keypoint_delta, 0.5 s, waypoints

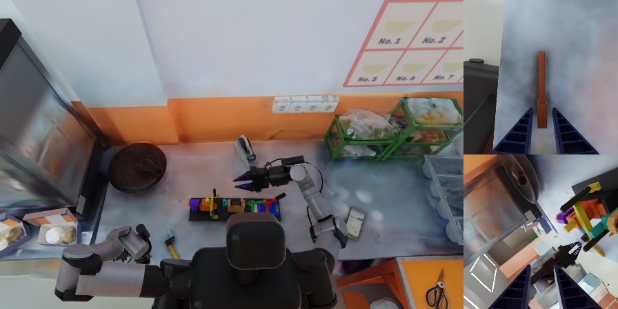R 27 1084 518, -93 37 4, 29 80 -53, 29. L -384 1303 242, -9 100 -2, -24 0 97, 25. Camera 1320, 1 85 53, 100 -1 0

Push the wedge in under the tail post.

R500500500498496502501503497 L501502500505499475493499524
